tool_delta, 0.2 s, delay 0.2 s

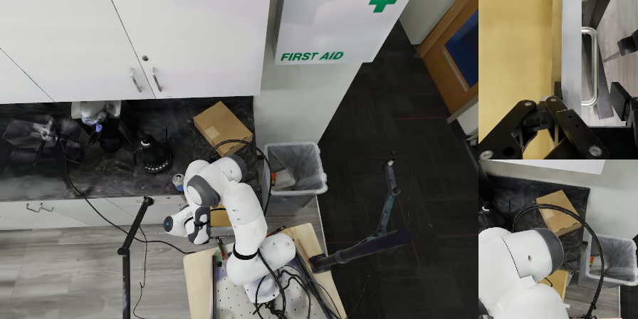R -157 1424 256, 46 89 5, 4 4 -100, 53. Camera 1356, 0 90 44, 100 0 0

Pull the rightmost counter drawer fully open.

R498498500500500501499
